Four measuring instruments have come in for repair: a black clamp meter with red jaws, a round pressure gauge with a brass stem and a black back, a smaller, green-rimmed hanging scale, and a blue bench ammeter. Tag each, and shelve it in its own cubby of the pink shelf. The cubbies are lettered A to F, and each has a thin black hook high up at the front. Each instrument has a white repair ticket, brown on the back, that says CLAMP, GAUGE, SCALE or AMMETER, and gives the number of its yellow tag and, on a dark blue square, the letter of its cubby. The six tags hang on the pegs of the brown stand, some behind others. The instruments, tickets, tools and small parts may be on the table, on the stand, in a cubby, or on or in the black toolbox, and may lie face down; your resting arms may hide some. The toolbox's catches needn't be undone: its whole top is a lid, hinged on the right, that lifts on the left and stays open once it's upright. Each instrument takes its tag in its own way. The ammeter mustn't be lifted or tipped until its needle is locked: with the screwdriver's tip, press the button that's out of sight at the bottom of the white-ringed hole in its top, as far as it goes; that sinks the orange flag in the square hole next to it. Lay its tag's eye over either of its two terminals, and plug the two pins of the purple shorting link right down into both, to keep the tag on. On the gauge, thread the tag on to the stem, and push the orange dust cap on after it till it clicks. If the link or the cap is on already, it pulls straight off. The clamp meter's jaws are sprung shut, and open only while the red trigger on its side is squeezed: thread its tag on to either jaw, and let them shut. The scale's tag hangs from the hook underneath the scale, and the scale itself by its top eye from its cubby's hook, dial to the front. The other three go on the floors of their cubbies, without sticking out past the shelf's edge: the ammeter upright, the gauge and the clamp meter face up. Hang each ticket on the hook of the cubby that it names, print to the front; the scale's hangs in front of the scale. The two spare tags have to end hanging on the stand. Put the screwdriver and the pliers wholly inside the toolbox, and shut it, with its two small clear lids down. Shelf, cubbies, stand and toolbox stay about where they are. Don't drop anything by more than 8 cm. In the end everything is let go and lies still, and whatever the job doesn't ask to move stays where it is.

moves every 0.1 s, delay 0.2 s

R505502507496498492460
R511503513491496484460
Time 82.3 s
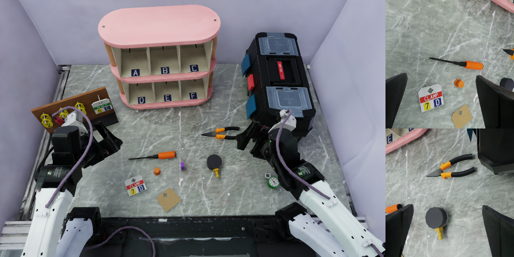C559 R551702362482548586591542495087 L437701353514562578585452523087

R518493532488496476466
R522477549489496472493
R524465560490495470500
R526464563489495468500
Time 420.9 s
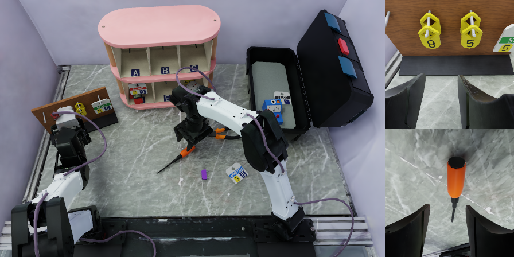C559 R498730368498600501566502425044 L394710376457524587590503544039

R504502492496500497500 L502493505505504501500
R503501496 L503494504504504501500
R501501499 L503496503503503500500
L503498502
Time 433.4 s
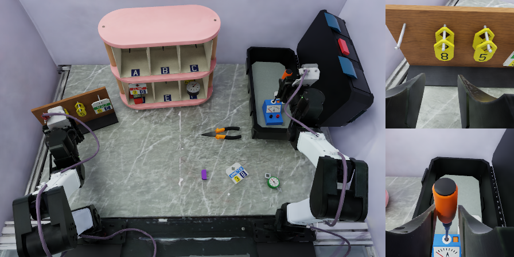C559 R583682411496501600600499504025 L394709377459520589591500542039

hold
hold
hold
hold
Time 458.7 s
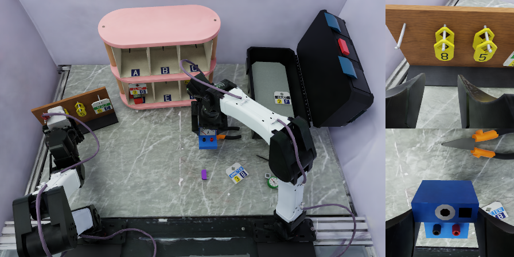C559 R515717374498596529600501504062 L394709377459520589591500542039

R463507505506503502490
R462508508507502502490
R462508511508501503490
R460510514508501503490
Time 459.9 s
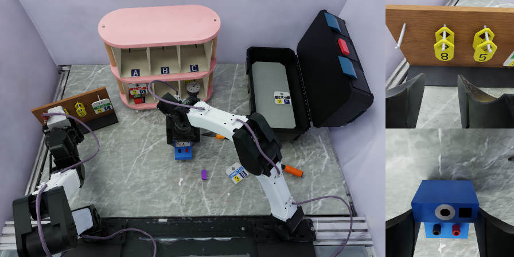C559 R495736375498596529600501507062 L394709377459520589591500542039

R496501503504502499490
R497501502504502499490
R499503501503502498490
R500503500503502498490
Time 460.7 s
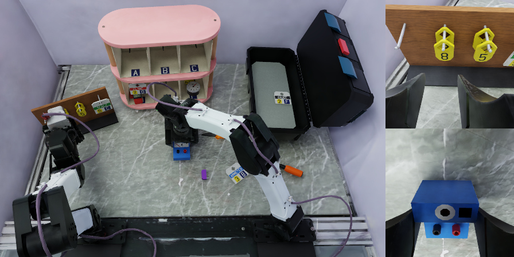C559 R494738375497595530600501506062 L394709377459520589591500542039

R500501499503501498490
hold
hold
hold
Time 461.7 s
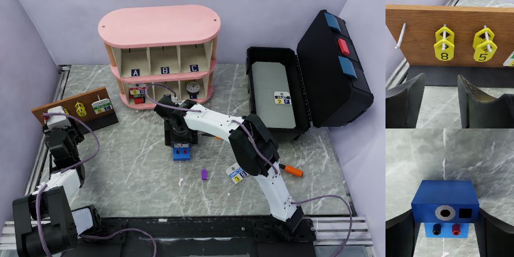C559 R494738375499595532600499506062 L394709377459520589591500542039

L494493515504500501500
L493490517505500501500
L494491516505500501500
L494491516504500500500
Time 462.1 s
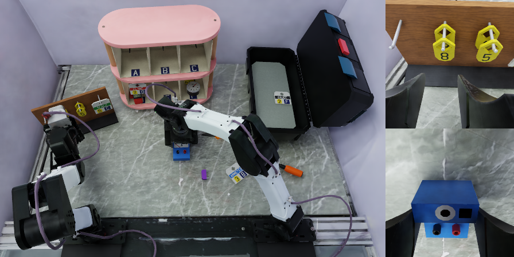C559 R494738375499595532600499506062 L392712380458522588590501543039

L494490516504500500500
L494490515504500500500
L495492513504501500500
L496494512503501500500
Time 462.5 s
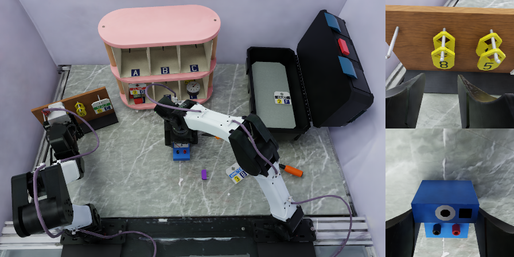C559 R494738375499595532600499506062 L391712383458522588590501543039

L496494512503501500500
L497493513504501500500
L498492510504501500500
L499492508504501500500
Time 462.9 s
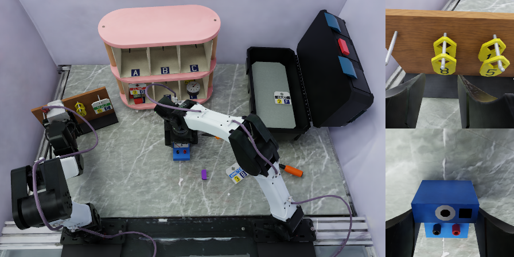C559 R494738375499595532600499506062 L390713385458522588590501543039

L499490507504501500500
L499490506504501500500
L499490506504501500500
L500492506504501500500
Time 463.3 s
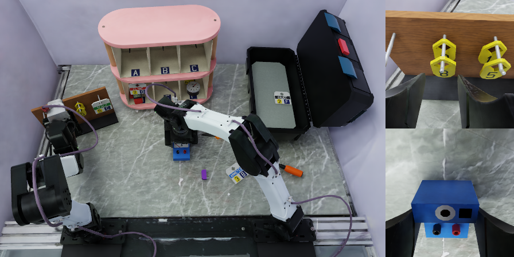C559 R494738375499595532600499506062 L389713386458522588590501543039

L500492505503501500500
L500495504
L500498502
hold
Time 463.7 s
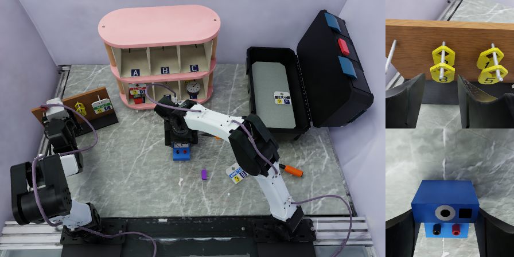C559 R494738375499595532600499506062 L389711387459519589591500542039

hold
hold
hold
L500501499500500500460
L500501499500500500460
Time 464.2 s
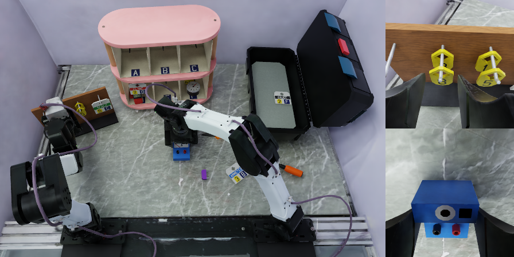C559 R494738375499595532600499506062 L389711387459519589591499542033

L500501499500500500473
L500501499500500500473
L501501499500500500473
L501501499
hold
L501502499
L501502499
L501502499
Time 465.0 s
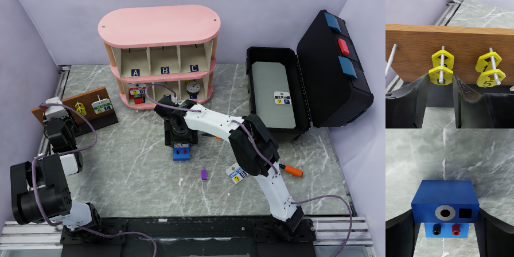C559 R494738375499595532600499506062 L389710387459518589591499542027

L501503499
L501503499
L501503499
L501503499
L501502499
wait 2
L501500498498500500490
L501499497
L501496496
L501494495
L502493494
L502493493
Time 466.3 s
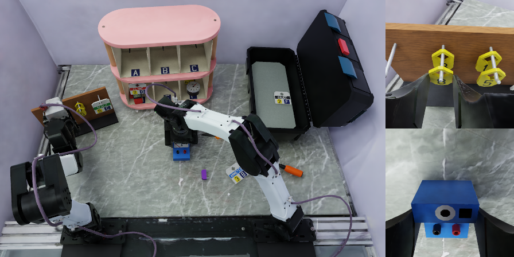C559 R494738375499595532600499506062 L389710387459519589591499542027

L503495492
L503498492
L503499491
L503499490
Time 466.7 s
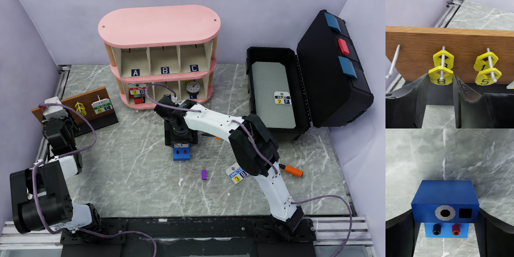C559 R494738375499595532600499506062 L390708385459518589591499542027

L503499491
L504499491
L504500491
L504501492
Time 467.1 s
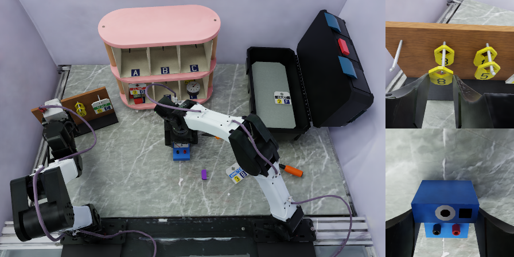C559 R494738375499595532600499506062 L391708383459518589591499542027

L504500491
L504498491500500500490
L504499492
L503499494
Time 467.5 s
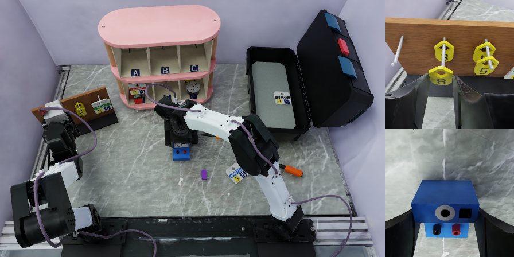C559 R494738375499595532600499506062 L392708381459518589591499542027

L502499497
L501500498
L501500498
L501500498
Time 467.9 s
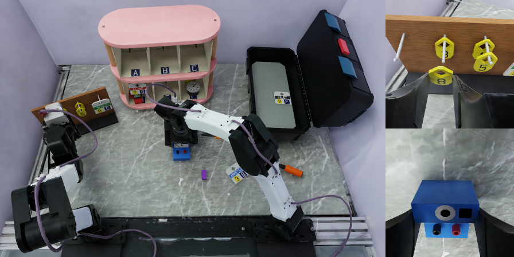C559 R494738375499595532600499506062 L392708380459518589591499542027

L501500498
hold
hold
hold
hold
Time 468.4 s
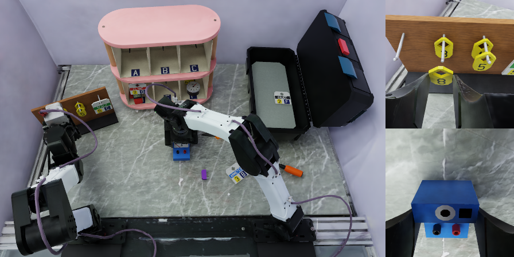C559 R494738375499595532600499506062 L393707380459519590591499541027

hold
hold
hold
R501501500500501500516 L507502492499503500490
R501500500500501500516 L515504484497506500490
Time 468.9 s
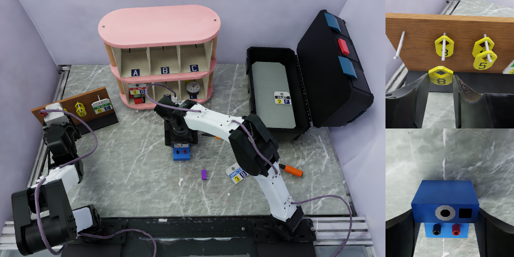C559 R494738375499595532600499506062 L392708380459519589591499542027

R501500500500501500516 L501501477499506500490
L484496475501505500490
R499498501 L465495478502502501490
R499498501 L456496480501499502490
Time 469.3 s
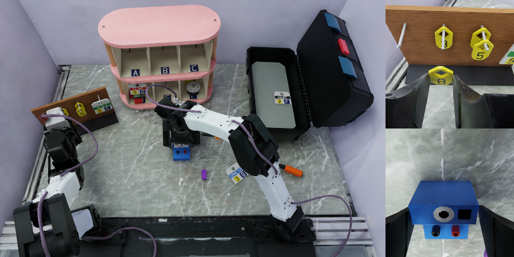C559 R494739375500595532600499504078 L390706372459517589590497543027

R502492497499499499500 L473501497499503501490
R504487494499499498500 L487506512497506500490
R504482493499498497500 L497501519498508501490
R504476492499496497500 L499489517502507504490
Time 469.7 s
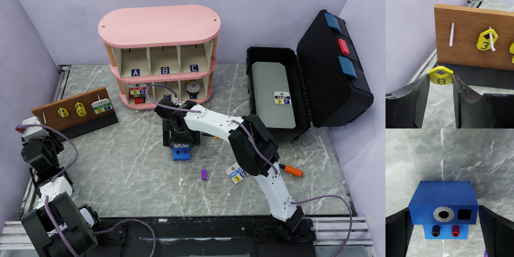C559 R494739374500595532600498504078 L380710367454522586588495548027

R503473492499494498500 L499480513505505506490
R502470493499492498500 L499479511505505506490
R502469493499489499500 L499481510504504506490
R499466494499487500500 L499482510504504506490
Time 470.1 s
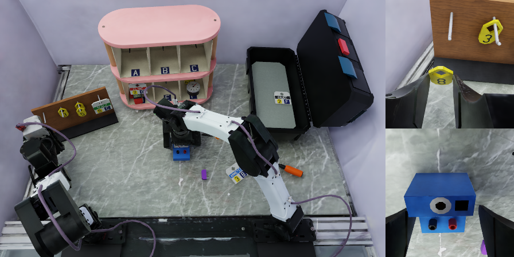C559 R496738372503596529600495507078 L380712369457524587589494546027

R500470494499486500500 L498484508504503505490
R500473493498485500500 L499490506502502503490
R501477491497485499500 L500496503
R501480490496485499500
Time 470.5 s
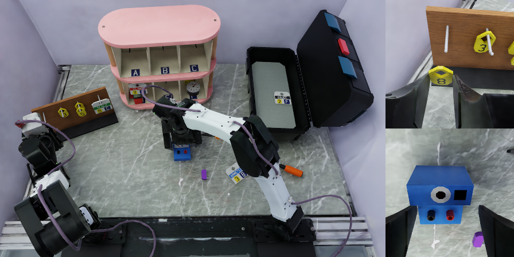C559 R496734371503596529598492515078 L379707371459519589590497543027

R501480489495484499500 L500504499
R502481488494483499500 L500505499
R503481485492480498500 L500504499
R504482483491478497500 L500503499
